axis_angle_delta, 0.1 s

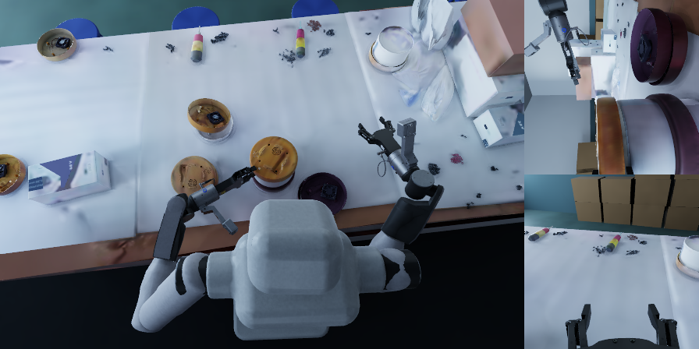R 464 -303 238, 91 31 -28, 31 -95 -5, 70. L 333 102 164, 50 -86 -12, -8 9 -99, 33. Camera -10 60 1136, 32 1 -95, -3 -100 -2

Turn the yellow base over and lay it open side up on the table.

left position: -0.1 0.0 2.7; rotation: 0.01 -0.97 -0.23 0.4; gripper: 0.0
